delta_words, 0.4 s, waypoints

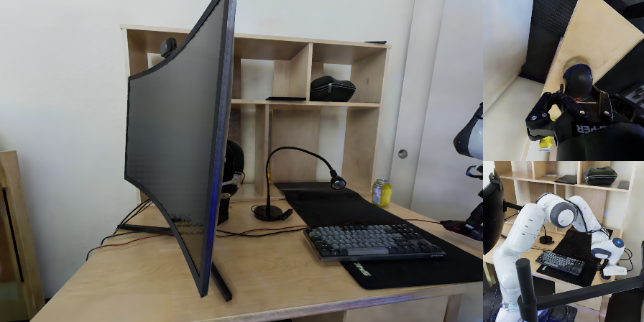R 731 318 575, -18 94 29, -86 -1 -52, 68. Camera 362, 0 17 99, 100 -1 0

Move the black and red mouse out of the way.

R left 8 away 9 tipaway 0 close 40
